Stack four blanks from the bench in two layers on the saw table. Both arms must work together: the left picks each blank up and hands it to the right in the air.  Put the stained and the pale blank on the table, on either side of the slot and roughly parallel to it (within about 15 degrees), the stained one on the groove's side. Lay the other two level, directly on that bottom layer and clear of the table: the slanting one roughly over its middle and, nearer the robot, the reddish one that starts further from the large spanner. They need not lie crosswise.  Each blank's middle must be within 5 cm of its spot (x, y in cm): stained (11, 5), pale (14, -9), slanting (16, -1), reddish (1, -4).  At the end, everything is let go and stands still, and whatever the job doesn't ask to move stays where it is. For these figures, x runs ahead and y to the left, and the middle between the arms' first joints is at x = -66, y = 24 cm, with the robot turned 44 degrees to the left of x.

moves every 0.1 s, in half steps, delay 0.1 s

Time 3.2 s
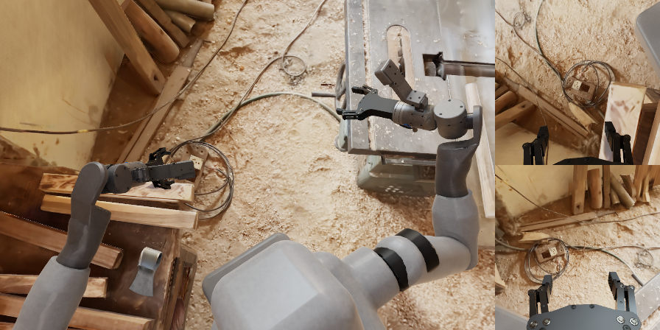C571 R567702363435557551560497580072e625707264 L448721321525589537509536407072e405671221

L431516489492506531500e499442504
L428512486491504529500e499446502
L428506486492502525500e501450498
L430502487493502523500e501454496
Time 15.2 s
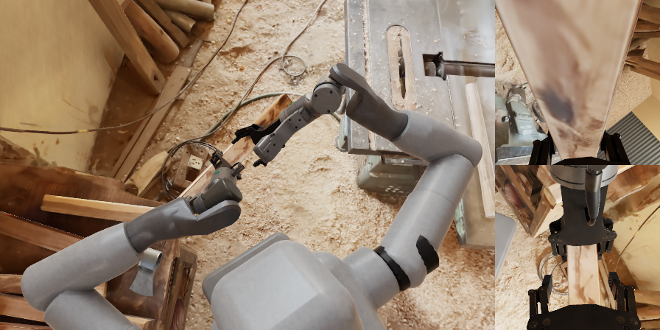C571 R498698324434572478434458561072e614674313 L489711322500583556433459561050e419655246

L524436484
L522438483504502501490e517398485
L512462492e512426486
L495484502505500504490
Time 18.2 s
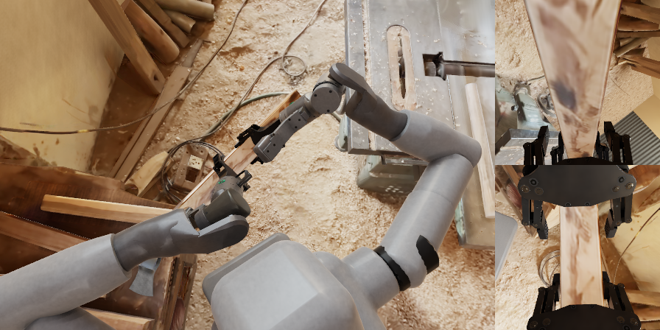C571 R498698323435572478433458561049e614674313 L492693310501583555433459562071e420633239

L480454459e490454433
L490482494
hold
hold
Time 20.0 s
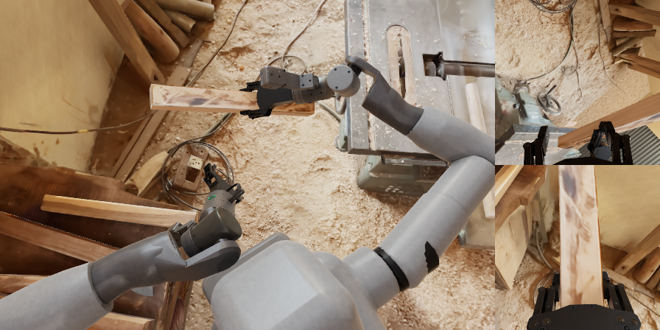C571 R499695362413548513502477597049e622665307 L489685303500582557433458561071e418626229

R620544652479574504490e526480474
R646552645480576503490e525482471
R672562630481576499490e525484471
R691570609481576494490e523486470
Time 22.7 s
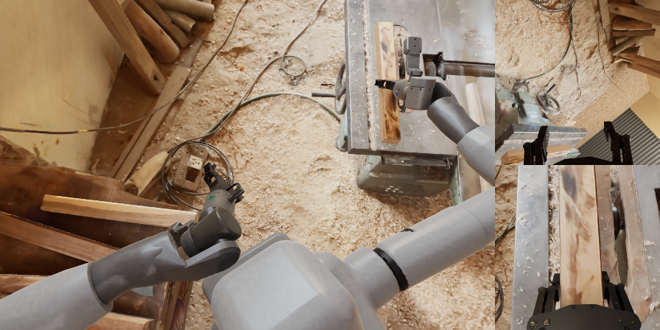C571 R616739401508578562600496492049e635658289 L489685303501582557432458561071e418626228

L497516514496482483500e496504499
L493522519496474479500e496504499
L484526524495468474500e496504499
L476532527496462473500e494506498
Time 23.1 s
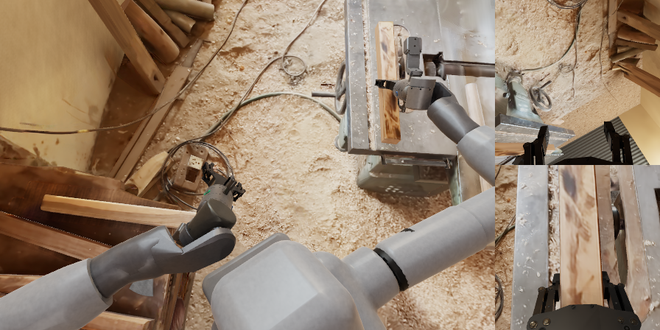C571 R616739401508578562600496492049e635658289 L489689306503583556419470550071e417626229

L466536531494454472500e496506499
L455540531493450474500e497504501
L442542533495444474500e496506499
L429550527494438476500e496506499
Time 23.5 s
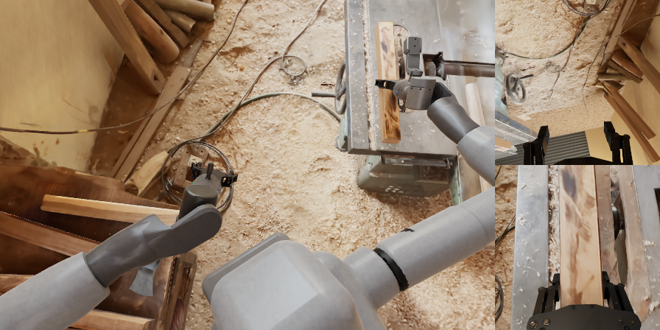C571 R616739401508578562600496492049e635658289 L481696313502584554402490518071e417627228

L414554521494434478500e496506499
L402558512495430481500e494506498
L394560500493428484500e496506499
L390562488492428488500e496506500
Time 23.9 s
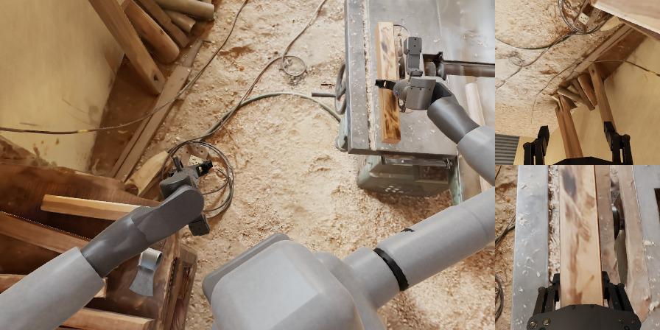C571 R616739401509578562600495492049e635658289 L463707317490587549405506468071e416628228

L386560478492428493500e496506500
L388558463491430496500e496506499
L394554453492432499500e496506499
L403550446492436499500e496506499
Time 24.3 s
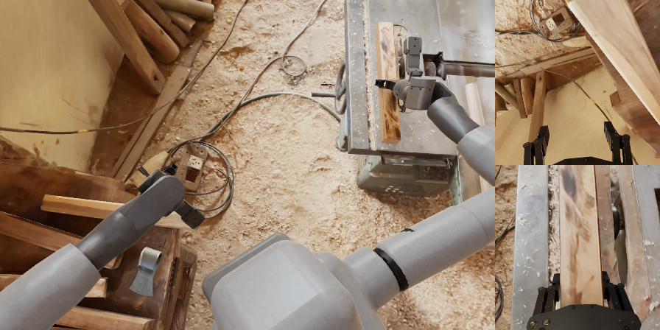C571 R616739401509578562600495492049e635658289 L440719311472590533435508424071e415629228

L414544441491442501500e494506498
L424536443492450503500e496506499
L439530447494458504500e496504499
L454522453494464504500e498504499
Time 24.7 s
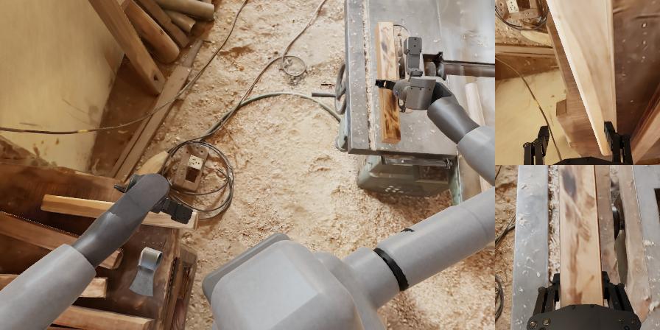C571 R616739401509578562600496492049e635658289 L423727299461591514471503404071e415630228

L469516464495474502500e498502499
L482510480497486501500e498502499
L492504493e498500499
L496502499
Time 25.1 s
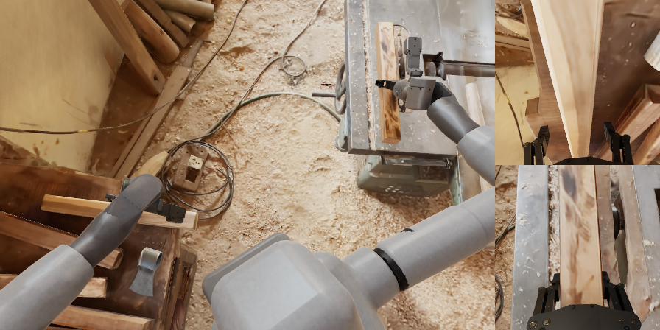C571 R616739401508578562600496492049e635658289 L418729293458591505486499401071e415630228

hold
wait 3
R500504500 L500504500
R500506500 L503508499
R500510500 L503510499
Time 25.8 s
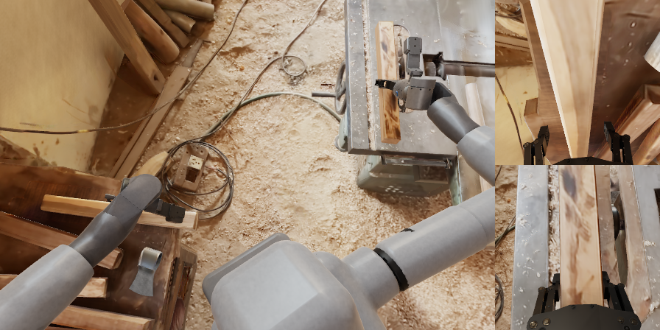C571 R616740401508578562600496492049e635658289 L417730293458591505487499401071e414631228

R498510499 L500508500
R498510499 L502508501
R498508499 L502508501e508492507
R498510499 L502508501e508492507
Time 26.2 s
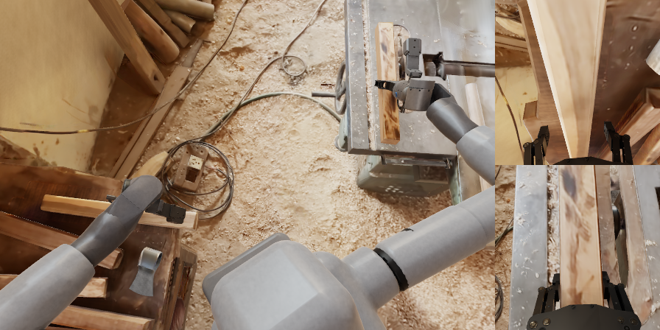C571 R616741401509578562600496492049e635658290 L418732293458591505487499401071e414631228

R498510499 L497504501
R498508499 L499504502
R498506499 L500506500
R498506499 L500508500
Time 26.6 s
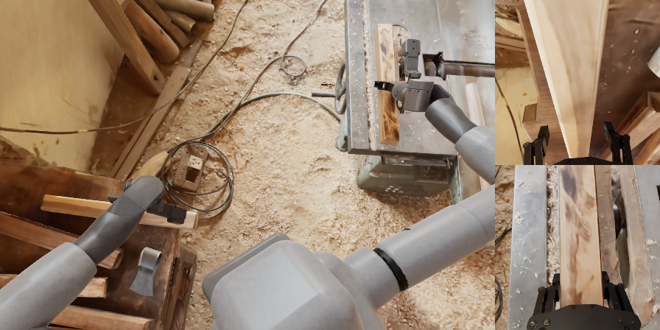C571 R616742401509578562600496492049e635658290 L418733293458591505487499401071e415631229

R499508497 L500510500
R498508499 L500510500
R498506499 L500508500
R498506499 L502506501
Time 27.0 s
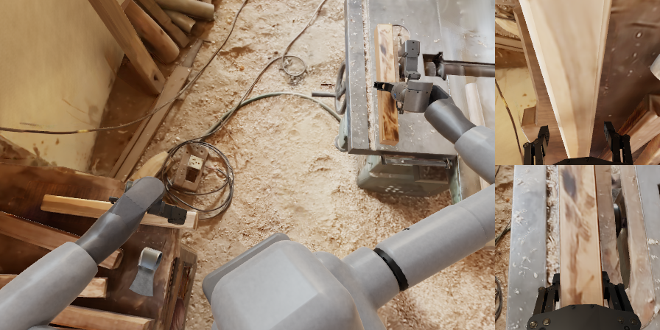C571 R616743401509578562600496492049e635658290 L418735293458591505487499401071e415632230

R498506499 L501506503
R498506499 L499508502
R498506499 L500508500
R499508497 L500510500
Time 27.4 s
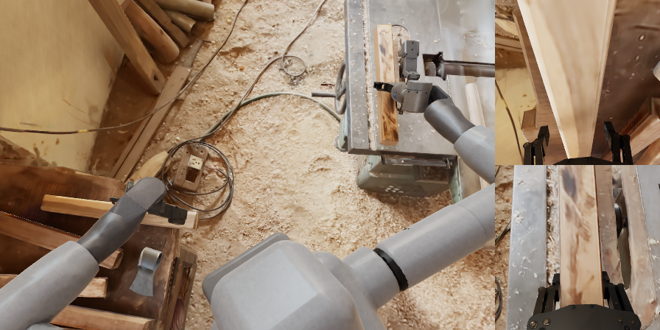C571 R616743401509578562600496492049e634658291 L418736293458591505487499401071e415632230

R499508497 L500510500
R498508499 L500508500
R498506499 L500506500
R498508499 L500508500500500500491
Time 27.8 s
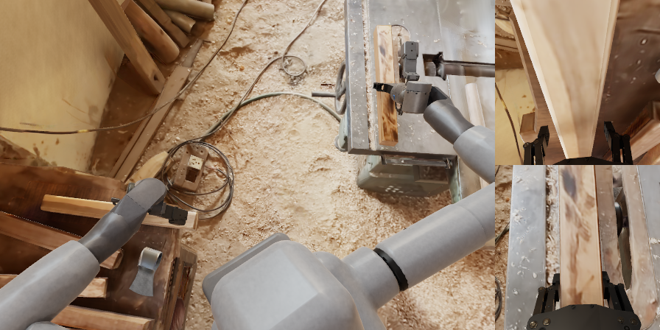C571 R616744401509578562600495492049e634658291 L418738293458591505487499401071e415633231

R498510499 L500508500500500500491
R498510499 L501508503500500500494
R499508497 L501506503
R499510497 L500508500502502501490
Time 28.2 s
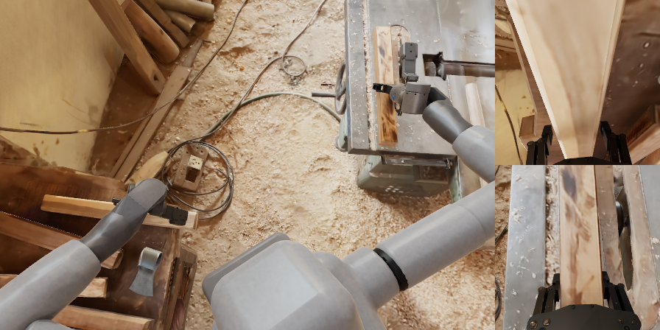C571 R616746401509578562600495492049e634658291 L418739293458591505487499401063e415634232

R498510499 L500508500502502501490
R496510499 L501510496498500499494
R496510499 L500508500
R499510497 L502506501
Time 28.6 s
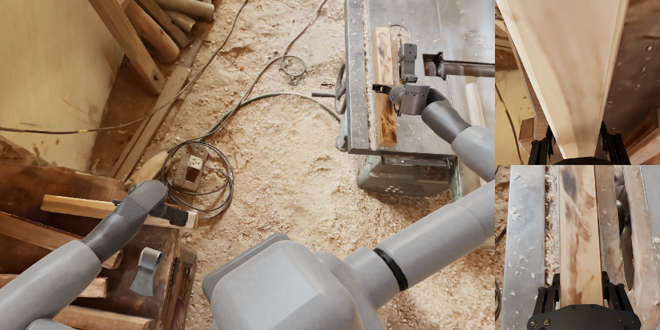C571 R616747401509578562600495492049e634658292 L418741293458591505486500401053e414635232

R499510497 L502506501e494514500
R499512497 L502506501e494514500
R499512497 L503504499
R497512497
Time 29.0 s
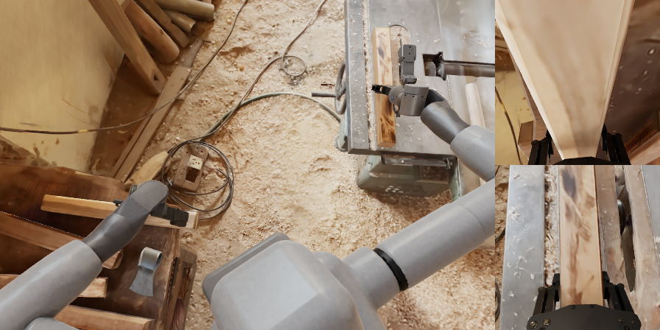C571 R616748402509577563600496492049e633658292 L418742293458591505486499401053e414637232

R498516495
R499518493
R500500500500500500490 L500500500
R500500500
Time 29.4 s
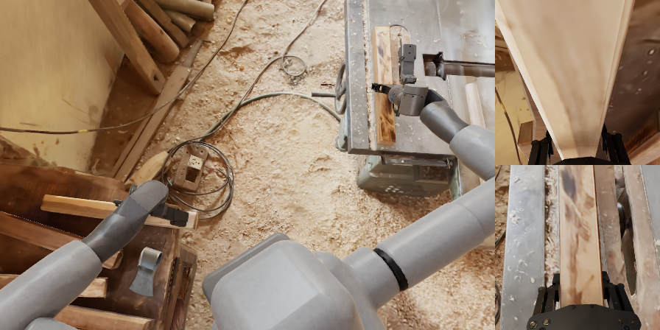C571 R616748403509576564600496491049e633659293 L418742293458591505486499401053e414637232

hold
hold
R499504497500500500524 L500500500500500500460
R499504497500500500524 L500500500500500500460
R499504497498500499520 L500500500500500500460
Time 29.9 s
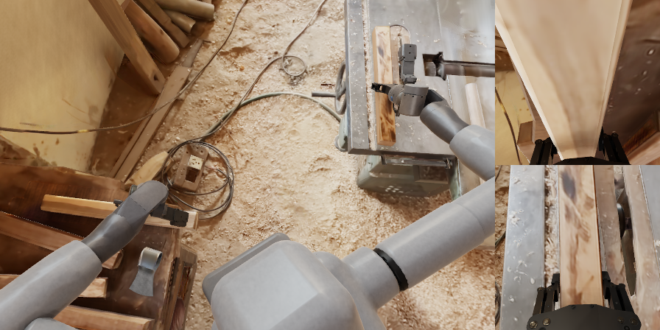C571 R617747403509576564600496491059e633659293 L418742293458591505486499401045e414637232

R500504496498500499505 L500500500500500500460
R499504497 L500500500500500500460
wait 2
R498486499 L500484500
R498472499 L500468500
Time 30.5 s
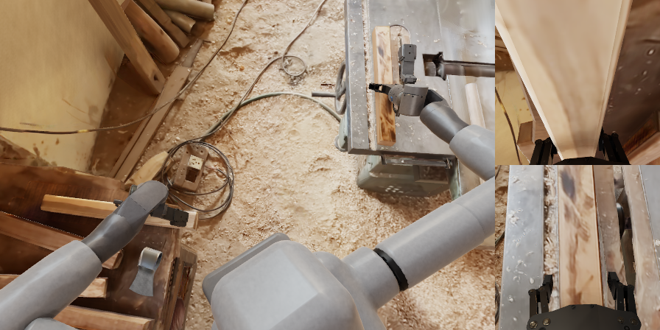C571 R617748403509577564600495491071e633658293 L418742292459591505486499401045e414636231

R499448502 L499440504
R501434503 L499420508
R500420504 L498408510
R500416504 L496404509
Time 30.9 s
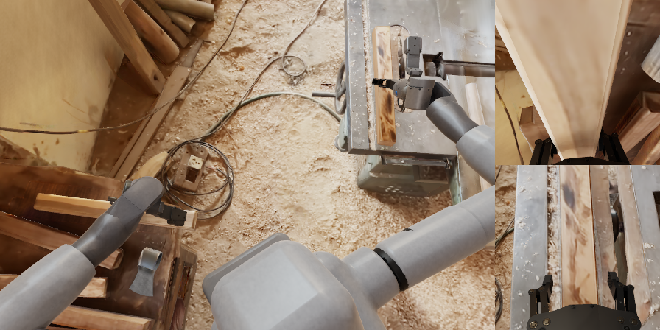C571 R617738402509577563600495491071e635658289 L418731292459591503486498401045e414631228

R498448506 L496438509e516460483
R499482504 L496476509e512476496
L495492502
L497494503
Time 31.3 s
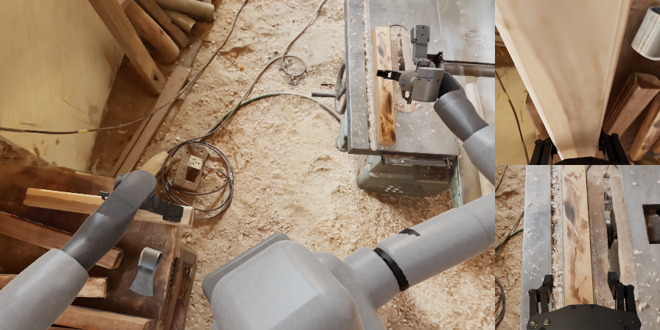C571 R616729403509576564600495491071e636658287 L418722292459591504486499401045e416625225

L499494504
L499494504
L499496504
hold
hold
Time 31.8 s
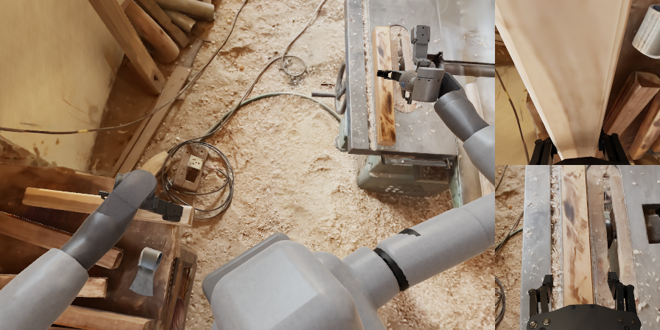C571 R617729403509576564600495491071e636658287 L418721293459591505486499401045e416625224

hold
R492496503502498501500e499500502
R469488513506490502500e499500504
R438478525509480504500e496502509
R403466532515472506500e491502516
R372452535520462508500e490502520
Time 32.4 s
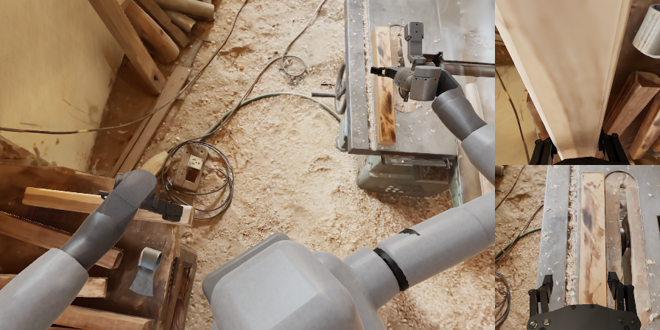C571 R608726406501573568600498501071e636658288 L418721293459591505486499401045e416625225

R346442529523454507500e488504523
R324434515525446508500e485504526
R301424497527438509500e484502528
R291420472527434507500e481502531
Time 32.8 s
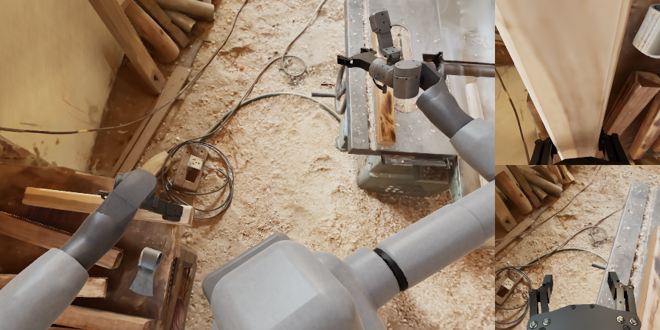C571 R574713410470560574593501537071e633658293 L418721293459591505486499401045e416625225

R285416444528428505500e480500533
R289420413528422500500e478500532
R302428386527420498500e476498533
R321440361526418493500e476496533
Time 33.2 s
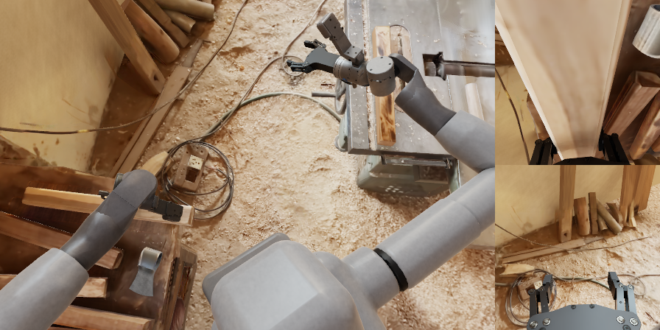C571 R530697396432546557560490580071e629658299 L418721293459591505486499401045e416625225

R347456344526418489500e475494531
R379472335525420486500e475494529
R409490334526424483500e476494527
R438502343525428480500e477492525
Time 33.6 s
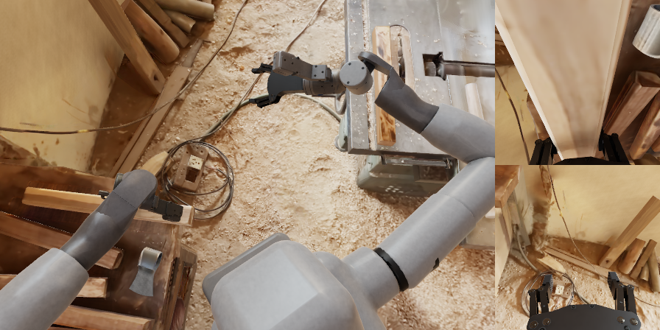C571 R501690363413546517503470595071e624657305 L418721293459591505486499401045e416625225

R464514358524434477500e475492524
R486520380524442477500e478492521
R499524400522450477500e480492518
R509524424520458478500e482494517
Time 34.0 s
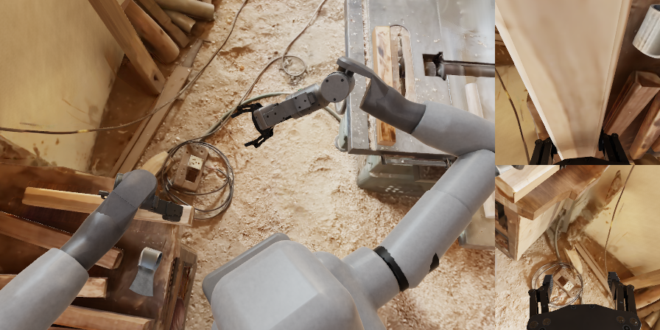C571 R496694335422561487454459579071e620656309 L418721293459591505486499401045e416625225

R512518442518466483500e487494512
R511514463513476488500e491496507
R506508479507486492500e494498504
R501502492e497498501
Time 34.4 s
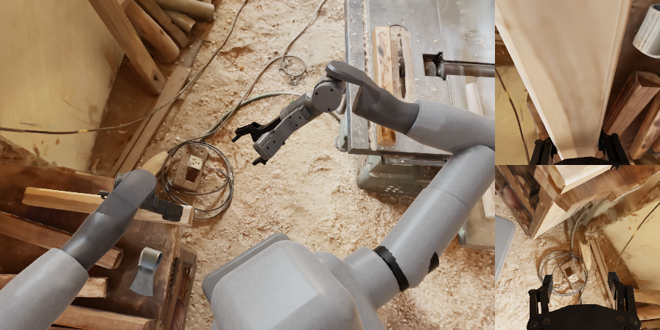C571 R498698324434572478434458562071e617655312 L418721293459591505486499401045e416625225

hold
hold
hold
hold
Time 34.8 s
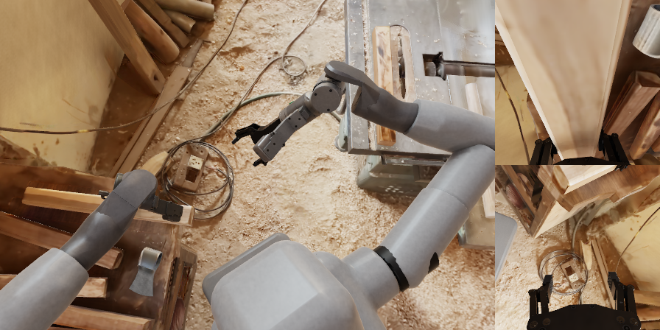C571 R498698324434572478433458561071e617654312 L418721293459591505486499401045e416625225

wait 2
L501498507502504501490e500500500
L506492528505518504490e503498503
L516486556510534508490e505498509
L532478582513550512490e509496515
L552472596512564513490e512496518
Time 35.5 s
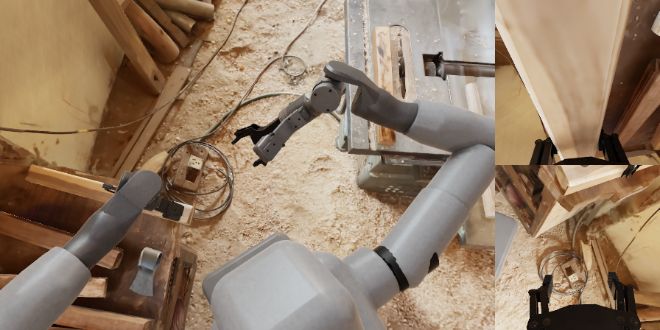C571 R498698323435572478433458561071e617654312 L419718302456588518468503405045e417624226

L577470604513574516490e513496520
L601468601512582518490e514496523
L626472588507590520490e516496524
L643476568503592520490e518496525
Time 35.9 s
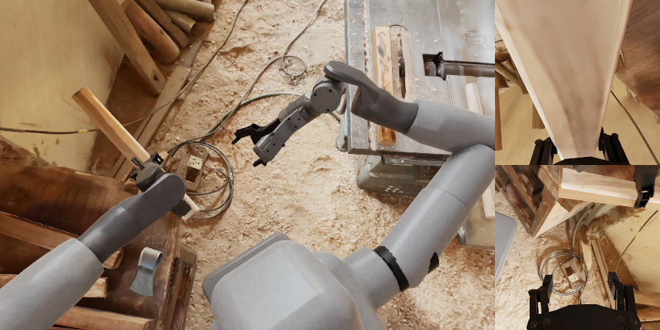C571 R498698323435572478433458561071e617654312 L437711324465579550421503439045e420623230

L649484543499590523490e520496525
L645494520496588526490e520498525
L635506496491584529490e520498525
L617512478487574532490e520498525
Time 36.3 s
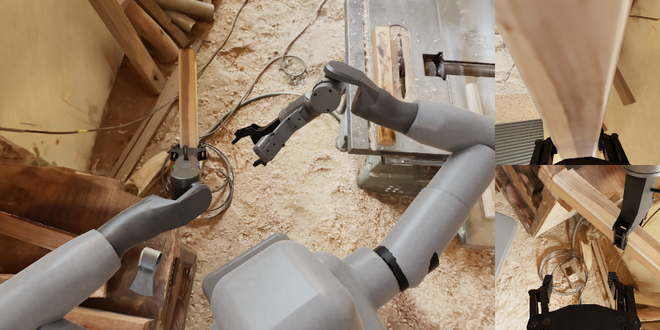C571 R498698323435572478433458561071e617654312 L467708332490576565401484503045e424622235

L593516468487566532490e519500523
L572516466490556530490e516500519
L550516466491544529490e515500517
L535514471490536524490e512500513
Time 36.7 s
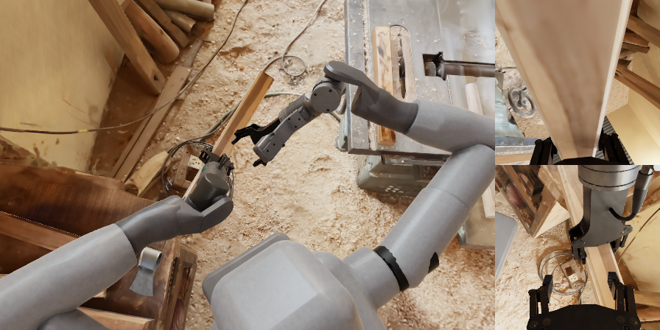C571 R498698323435572478433458561071e617654312 L484711326500580560420464548045e428622240

L522510479493524519490e509502510
L512506487496512509490e504502506
L507504494e501502503
hold
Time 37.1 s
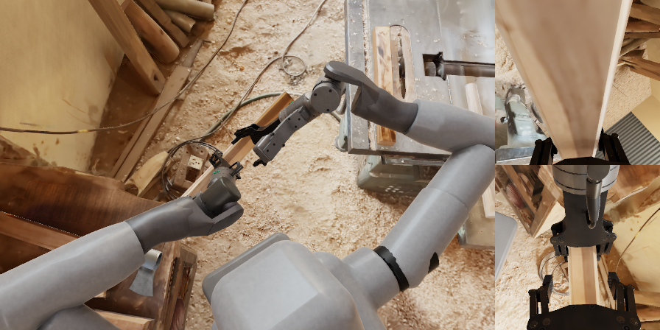C571 R498698323435572478433458561071e617654312 L488712323500582557433458561045e430622241

hold
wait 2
L507476492
L514450486
L520430489
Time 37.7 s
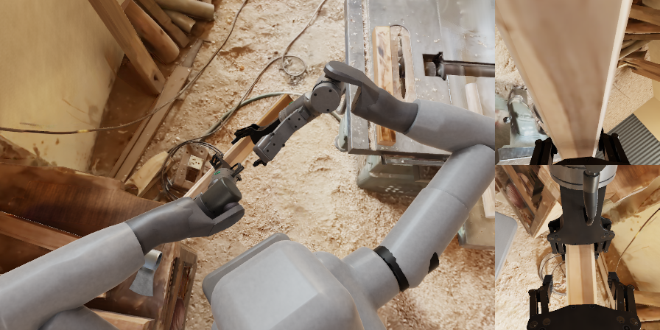C571 R498698323435572478433458561071e617654312 L489710321500583556433459562045e430620241

L518430488
L511458494
L502484501
hold
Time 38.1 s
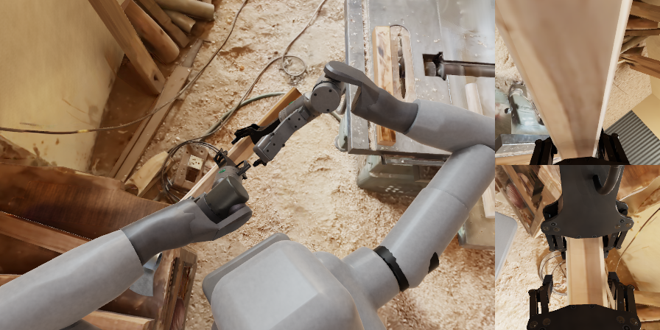C571 R498698323435572478433458561071e617654312 L492700319500582557433458561045e432615237

hold
hold
R500500500500500500460
R500500500500500500460
R500502500500500500460
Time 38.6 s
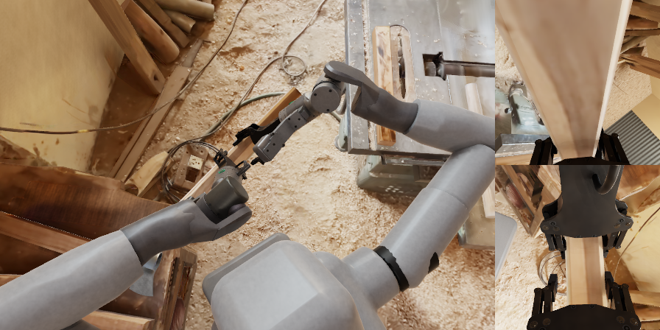C571 R498698324434572478433457561052e617654312 L493700319501583556433459562045e432615236

R503504497498500499460 L493496506
R503504497498500499460 L493496506
R503504497498500499460 L495496507
R503504497 L495496507
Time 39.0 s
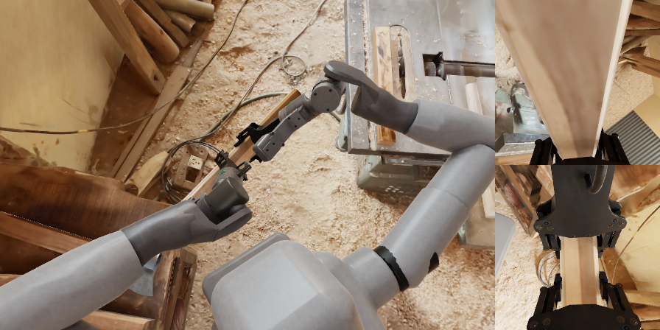C571 R498697324434572478433457561045e617654312 L493700318501583556433459562045e432615236

R503504497 L494496504
R503504497 L494496504
R503504497 L494496504
R503504497 L494496504
R503504497 L493496506
R503504497 L493496506
R503504497 L496496505
R503504497 L496496505502498501528
R503504497 L493496506502498501528
R503504497 L496498505502498501523
L501504498500500500505
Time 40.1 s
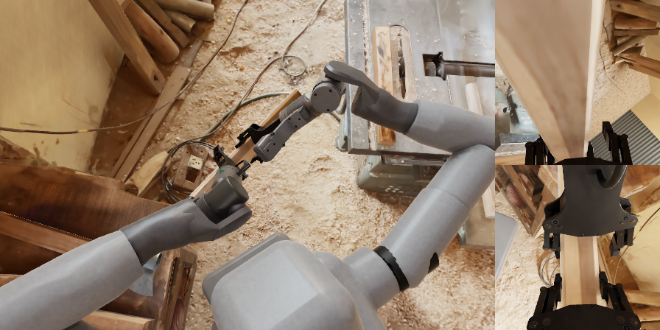C571 R498698324435572477433458561045e617655312 L492699320500582557433458561069e432615236

R497496501 L501504496
R498496499 L501504496
L501504496
L495476470
L488446444
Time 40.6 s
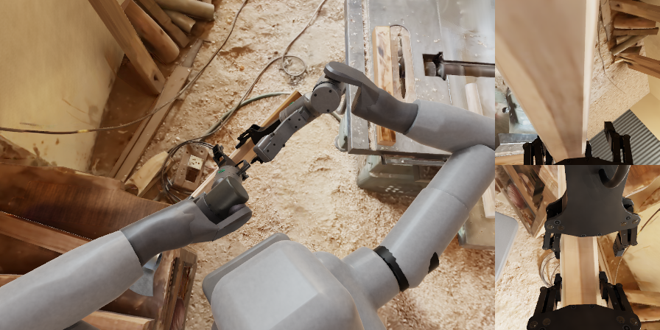C571 R499699323435572477433459561045e617655312 L492699318500582557433458561072e431615234

L480428432
L474430425
L484458455
L496486488e501490477
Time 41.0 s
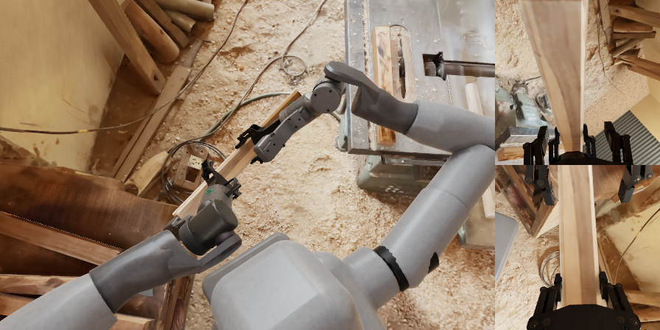C571 R498698323435572477433458561045e617655312 L487686305500582557432458561072e426611220

Le507492494
hold
hold
hold
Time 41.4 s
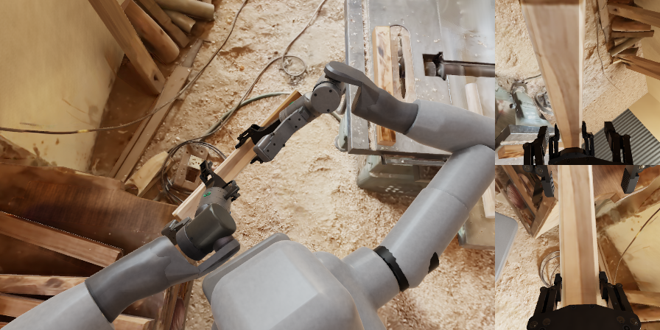C571 R498698323435572477433458561045e617655312 L487685304500582557433458560072e427609217

R499498513499506502490e503500497
R499494545491522507490e510504491
R508492594481546514490e520506482
R528496649474568517490e531510471
R566504695470584520490e537512463
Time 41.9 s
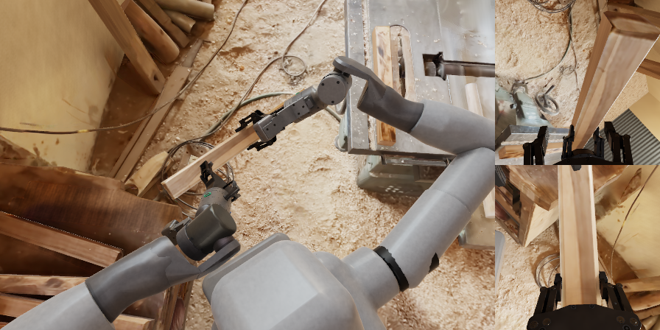C571 R498696337424564487453460579045e620655309 L487686304500582557433458561072e427609217

R616520730468600520490e542512454
R684546745467614517490e545512447
R750572735469620513490e545510443
R669554626481570503490e525506465
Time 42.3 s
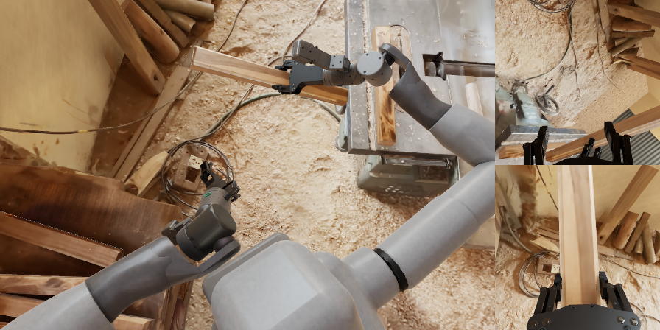C571 R527700385424554535529479594045e628658300 L487686304500582557433458561072e427609217

R702566599480570501490e523504464
R783586599473596504490e528506453
R740574573481572494490e522504461
R728570523483564495490e519504463
